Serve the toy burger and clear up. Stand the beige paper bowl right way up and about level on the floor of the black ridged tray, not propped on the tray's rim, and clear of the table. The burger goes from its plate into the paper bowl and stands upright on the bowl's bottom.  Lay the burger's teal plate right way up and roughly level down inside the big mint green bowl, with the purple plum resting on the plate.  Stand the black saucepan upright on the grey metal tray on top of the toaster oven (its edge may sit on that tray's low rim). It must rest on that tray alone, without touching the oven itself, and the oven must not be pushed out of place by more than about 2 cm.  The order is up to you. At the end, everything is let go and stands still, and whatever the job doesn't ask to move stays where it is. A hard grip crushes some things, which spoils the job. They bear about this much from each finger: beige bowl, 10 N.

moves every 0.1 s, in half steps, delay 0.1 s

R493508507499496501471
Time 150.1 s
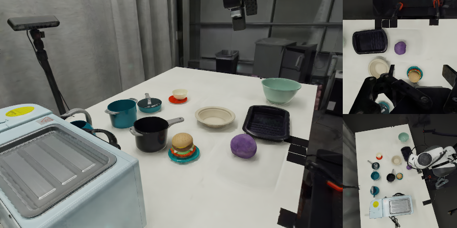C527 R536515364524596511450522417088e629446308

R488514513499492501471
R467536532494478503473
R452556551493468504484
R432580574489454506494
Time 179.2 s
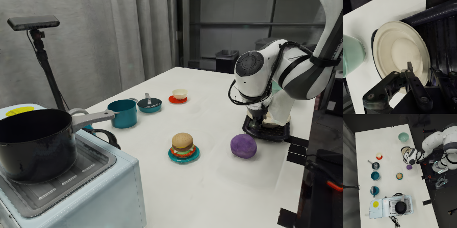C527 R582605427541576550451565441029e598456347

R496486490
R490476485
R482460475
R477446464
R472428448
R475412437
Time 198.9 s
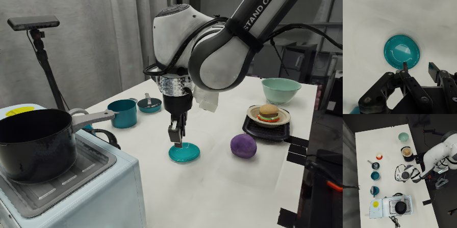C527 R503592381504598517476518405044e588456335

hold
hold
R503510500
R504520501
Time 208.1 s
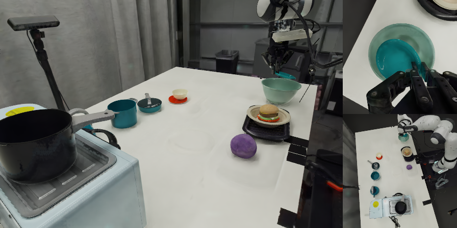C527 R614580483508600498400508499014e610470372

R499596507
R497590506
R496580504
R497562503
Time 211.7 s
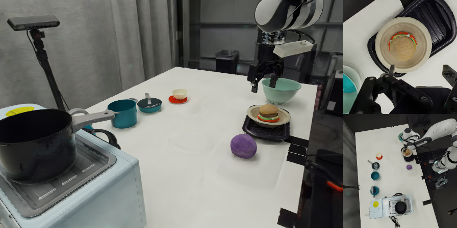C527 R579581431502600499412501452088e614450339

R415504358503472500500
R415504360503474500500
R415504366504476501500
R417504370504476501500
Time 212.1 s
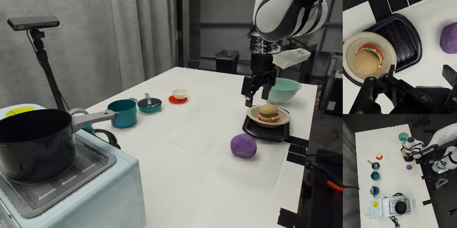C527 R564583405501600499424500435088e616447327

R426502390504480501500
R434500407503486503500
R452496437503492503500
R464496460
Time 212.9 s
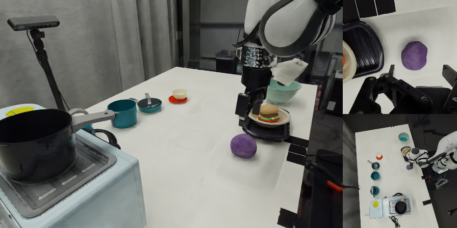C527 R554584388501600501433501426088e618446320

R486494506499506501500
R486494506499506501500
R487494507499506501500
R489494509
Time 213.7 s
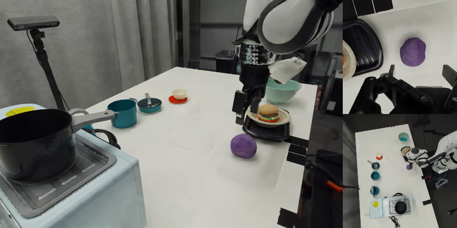C527 R552583389499600501431500428088e618446320

R501504499
hold
hold
hold
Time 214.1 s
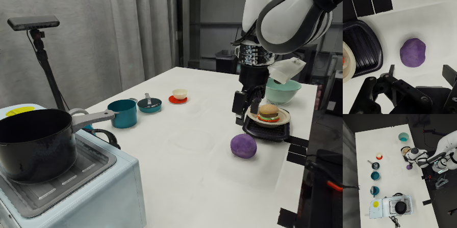C527 R552583389500600500430500428088e617446321

hold
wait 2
R501514499501508501500
R501530499501514501500
R503560497501526501500
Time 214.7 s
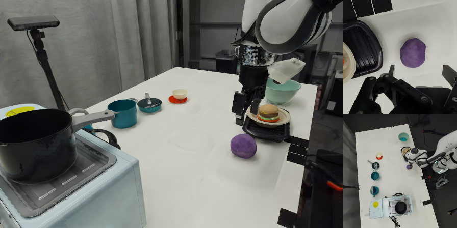C527 R552584389501600499429500430088e616446322

R501586496503536500500
R503602494503528500500
R501606496503518500500
R501592499503508500500
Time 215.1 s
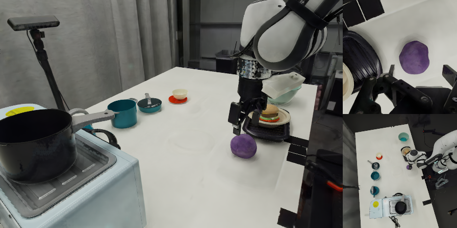C527 R553596388501600499419500441088e610448329

R500576500
R500556503
R499540504
R497524506506498503500
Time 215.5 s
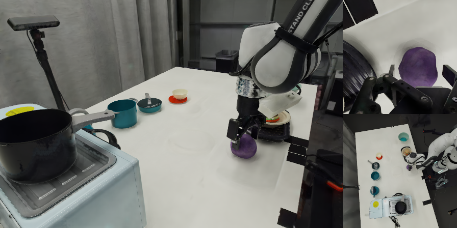C527 R553606387501600498418500443088e604450336

R496512507506498503500
R496504507506498503500
R497500506
R497500506
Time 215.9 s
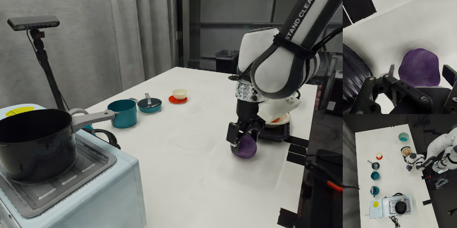C527 R553607388501600498418500443088e603451337

R499500504
hold
hold
R504502498
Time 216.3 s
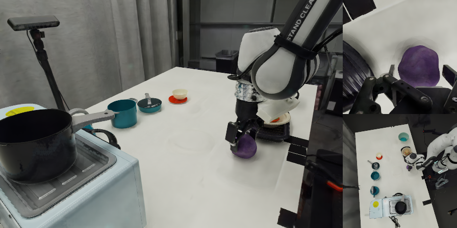C527 R552607389500600501418501442088e603451337

R506500497
R503500497
hold
hold
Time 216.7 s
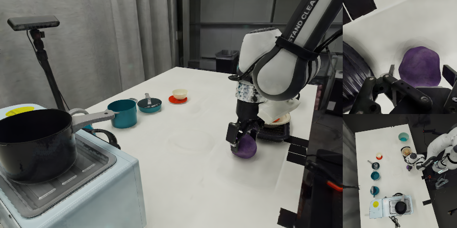C527 R553607388500600501418501442088e603451338

hold
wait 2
R500498500500500500460
R500498500500500500460
R500498500500500500460
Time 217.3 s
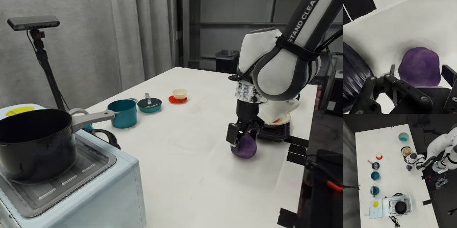C527 R553607388500600501418501442075e603451338

R500498500500500500460
R501498499500500500460
R501498499500500500460
R501498499500500500460
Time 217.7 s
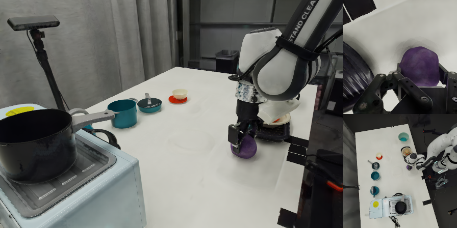C527 R553607388500600501418501442066e603451337

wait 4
R501486499
R500472500
R501442501499516499490
R504416501499534499490
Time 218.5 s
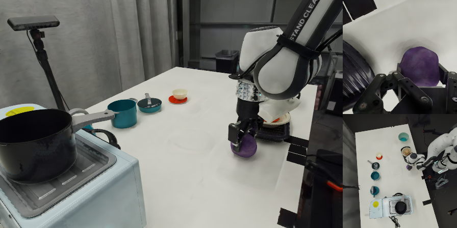C527 R553604389500600501416501445066e606450334

R525410529497560500490
R544412556499578501490
R573426595497582500490
R590440620497580500490
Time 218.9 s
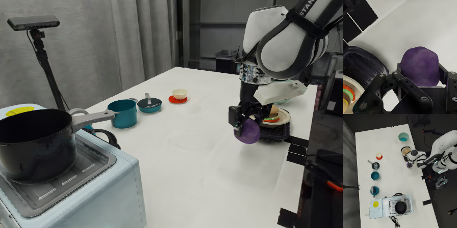C527 R558593395500600502404501473066e612447329

R598452638496572502490
R599460645494566500490
R596466648494568500490
R592472649494574500490
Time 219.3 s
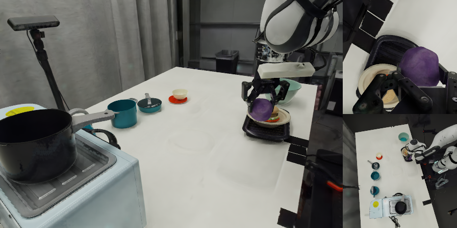C527 R575585415500600503400499509065e617447330

R589478652494580500490
R588482654493582499490
R588484657493584499490
R588484659492584500490
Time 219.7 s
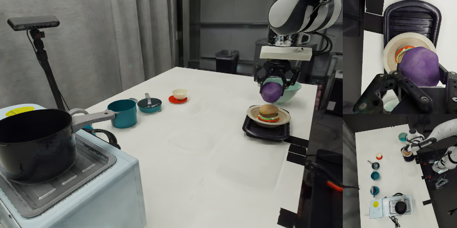C527 R591579435500600503413499549065e617449337

R588484662493580502490
R590486664493576502490
R591490665493570502490
R591494668493568502490
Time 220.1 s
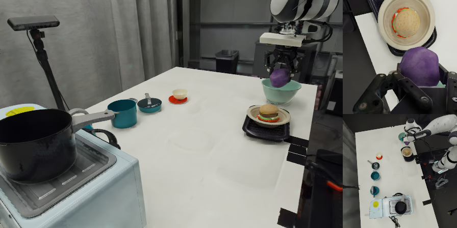C527 R607573456500600503439498579065e616453349

R587504664494572500490
R581514661494580500490
R556530629494576500490
R533542598493570502490
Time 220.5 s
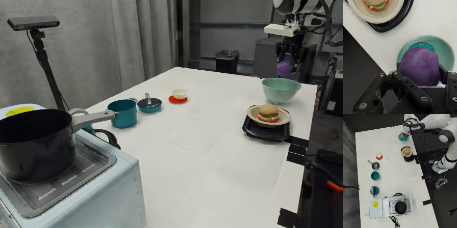C527 R623571476501600502474498597065e615460361

R508546563493552502490
R494544541494538500490
R488530527496520502490
R485520519496510502490
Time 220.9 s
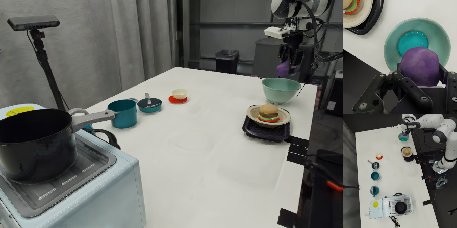C527 R625577482501600501497499600065e614466369

R485512516
R486508514
R486510512
R486512512
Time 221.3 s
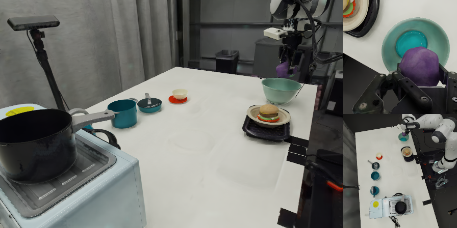C527 R625576482501600500499500600065e613468370

R489512512
R492510509
R497506506
hold
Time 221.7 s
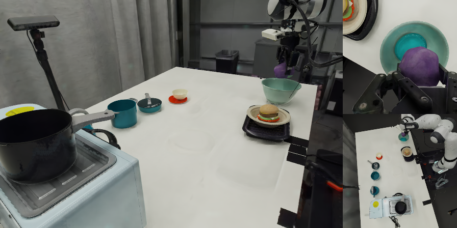C527 R623578484501600499500501600065e612469372

hold
R503496497
R501496496
R498498496
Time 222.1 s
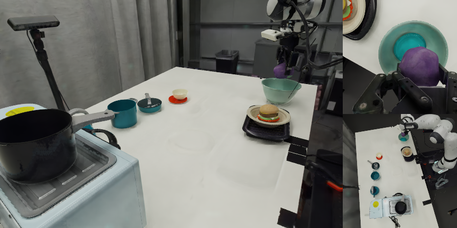C527 R624578484501600499500501600065e612470373

R498498496
R498498496
R498498496
R498498496
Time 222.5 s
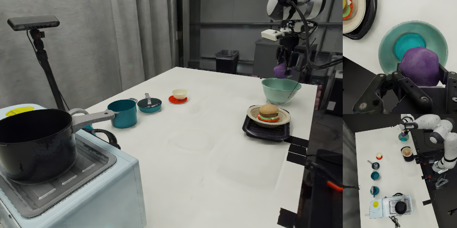C527 R624578484501600499499501600065e612470373

R498498496
R496512496
R491526495
R489556495
R484582496
R487600502
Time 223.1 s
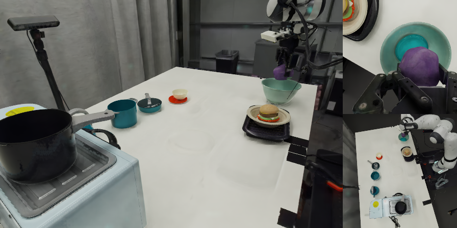C527 R622582483500600498499502600065e612471374

R492608506
R497596509
R500580511
R502560513
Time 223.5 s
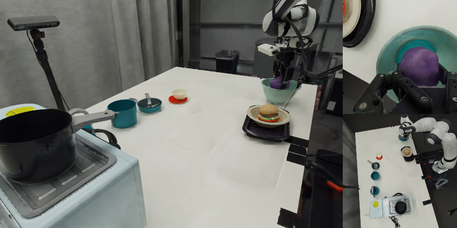C527 R621596482500600497499503600065e610475377

R502546513
R505536513
R507530513
R512526511
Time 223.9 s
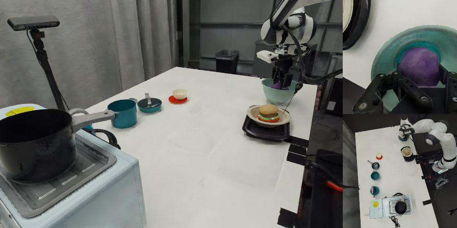C527 R622601482501600497499503600065e610478379

R512524511
R509520511504500501516
R506518511504500501516
R503514511504500501516
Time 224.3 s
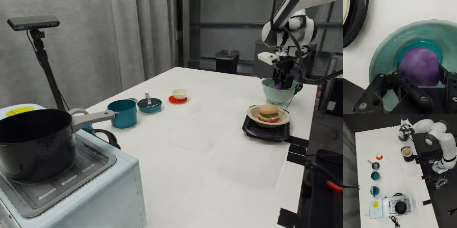C527 R623602482501600497499503600071e610478379

R500514511506500500510
R500514511
R502512507
R503510503
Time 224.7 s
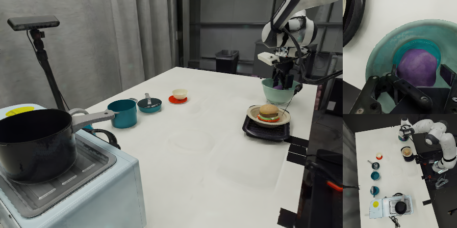C527 R623603483500600499499501600081e610479380

R503504500
hold
hold
hold
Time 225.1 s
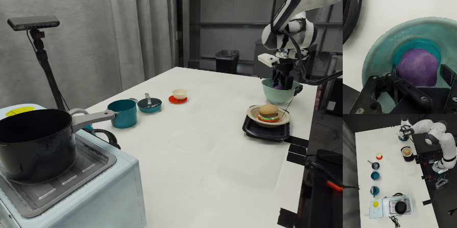C527 R623604484501600500499500600081e610479380

R500484497
R500472497
R500436497
R500404497
R501374493
R504356487
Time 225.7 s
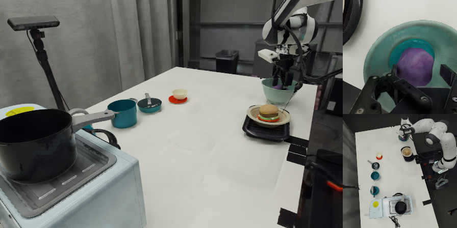C527 R623595485499600502499498600081e611475377

R504358487494502497507
R503368486494502497507
R503400486496504496506
R504430487494504494500
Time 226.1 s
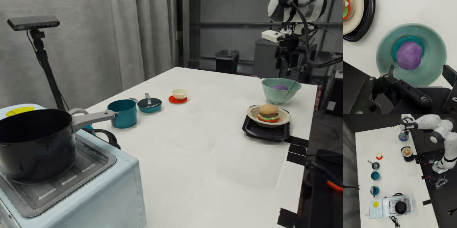C527 R623576485497600502497498600088e613469372

R504460487494504494500
R504480490493504493500
R505490491494506492500
R506492494494506492500
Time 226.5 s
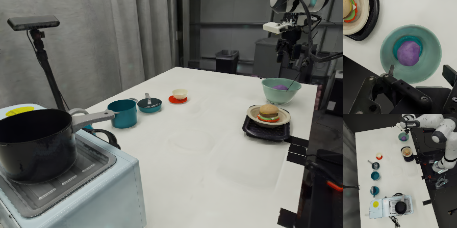C527 R623572484497600502497498600088e613467369

R506492494496506493500
R506492494496506493500
R504492496496504496500
R503494500
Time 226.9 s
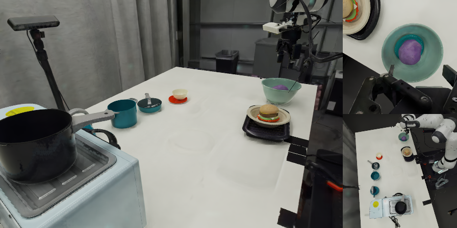C527 R623571483500600500499500600088e613467369

R501496501
hold
R502504504
R500506503
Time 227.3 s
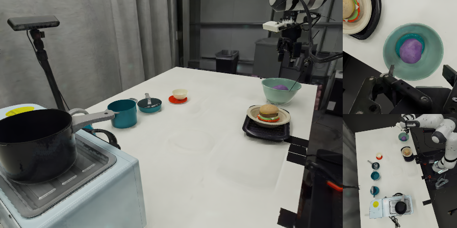C527 R623570483500600499499501600088e613467369

R500504503
R500504503
hold
hold
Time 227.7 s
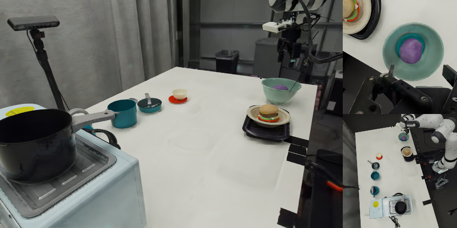C527 R623571483500600499499501600088e613467370

hold
hold
hold
hold
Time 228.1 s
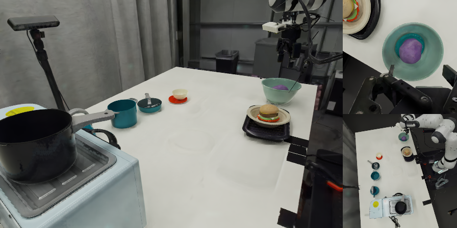C527 R623571484500600499499501600088e613467370

hold
hold
hold
hold
